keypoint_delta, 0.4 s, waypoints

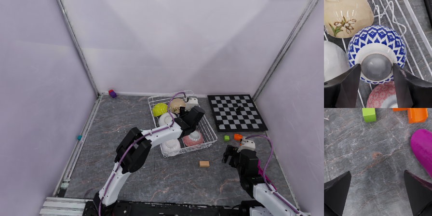R 374 823 376, 17 51 84, 97 7 -24, 82. L 150 749 576, 13 46 88, 99 -7 -11, 48. Camera 885, 0 76 65, 100 0 0

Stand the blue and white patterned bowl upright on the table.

R483395508407468458340546503 L506391482538461489586497494
